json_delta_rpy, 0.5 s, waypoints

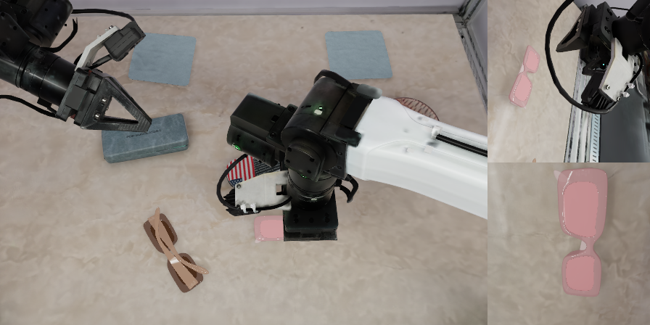R 198 -109 141, -1 -7 -100, 100 -2 -1, 66. L 293 116 248, -29 -87 -41, -64 -14 75, 22. Camera 1 -11 701, 45 -2 -89, -2 -100 1

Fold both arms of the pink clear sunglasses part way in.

{"right": {"position": {"x": 13.7, "y": -47.9, "z": -94.4}, "rotation": {"roll": 4.3, "pitch": -3.5, "yaw": 0.9}}}
